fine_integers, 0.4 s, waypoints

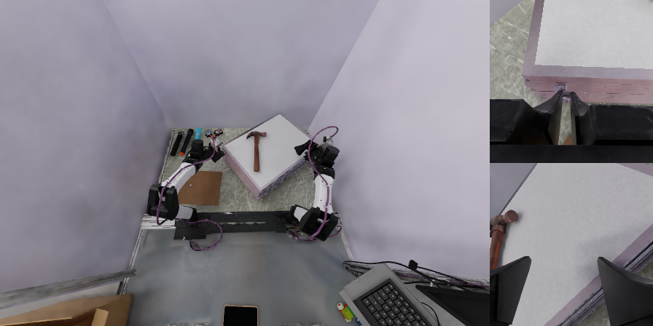R 341 -351 252, 93 15 -33, -4 -85 -52, 87. L 368 124 183, 56 -74 -36, -80 -60 0, 10. Camera -170 18 977, 51 -3 -86, -2 -100 3
34150,-35073,25203,-22121,4692,-15018,8660,36760,12438,18298,20098,-9979,13750,1003

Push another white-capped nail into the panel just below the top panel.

34159,-35073,25228,-22117,4680,-15026,8660,36958,12209,18168,20132,-9977,13727,296
